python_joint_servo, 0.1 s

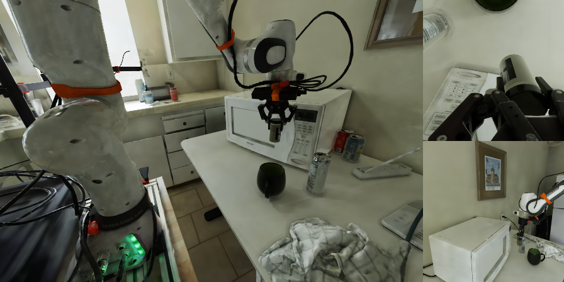R joints -8 5 14 -126 2 139 -27, 568 60 230, 10 5 -99, -50 86 0, 44. Camera 96 -384 469, 35 84 -42, 90 -42 -9
arm.servo_j([-0.144, 0.094, 0.238, -2.204, 0.034, 2.421, -0.475])
arm.gripper.move(0.044)

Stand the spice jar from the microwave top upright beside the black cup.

arm.servo_j([-0.129, 0.191, 0.245, -2.348, 0.032, 2.685, -0.519])
arm.gripper.move(0.004)
